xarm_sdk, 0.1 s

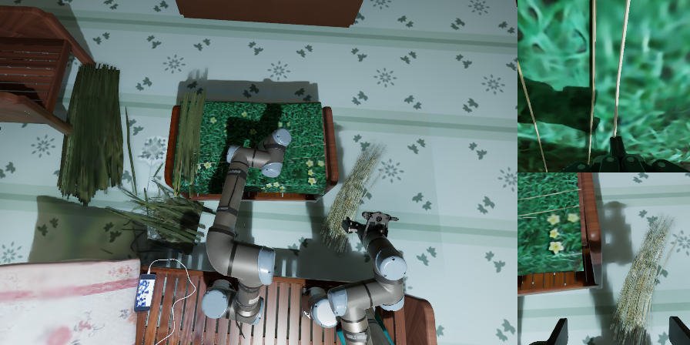R 373 -310 439, 50 -2 -86, -3 -100 0, 88. L 657 147 218, -6 47 -88, -99 -10 1, 1. Camera 232 66 1497, 27 2 -96, 8 -100 0
right.set_servo_cartesian([373.4, -310.0, 438.6, 179.7, -30.2, -1.9])
right.set_gripper_position(850)
left.set_servo_cartesian([656.6, 146.8, 217.8, 179.3, 28.1, -84.4])
left.set_gripper_position(10)

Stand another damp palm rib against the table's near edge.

left.set_servo_cartesian([656.4, 147.6, 225.7, 179.6, 28.0, -84.3])
left.set_gripper_position(0)
